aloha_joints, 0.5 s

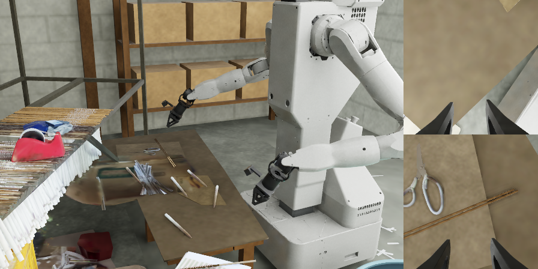R joints 33 -47 -23 82 -59 -34 -4, 363 -754 136, 53 -27 -81, -46 -89 0, 41. L joints -24 37 -18 -114 -6 41 34, 335 177 105, 30 -40 -86, -81 -59 -1, 32. Torso joints -537. Base. Camera 1106 1403 900, -38 -86 -34, -92 40 0
[-0.411, 0.654, -0.307, -1.991, -0.099, 0.719, 0.594, 0.36, 0.581, -0.815, -0.410, 1.430, -1.037, -0.593, -0.073, 0.45, -0.537, 0.000, 0.000, 0.000]

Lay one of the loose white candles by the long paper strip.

[-0.411, 0.654, -0.307, -1.991, -0.099, 0.719, 0.594, 0.36, 0.581, -0.815, -0.410, 1.431, -1.037, -0.593, -0.073, 0.47, -0.537, 0.004, -0.019, -0.050]
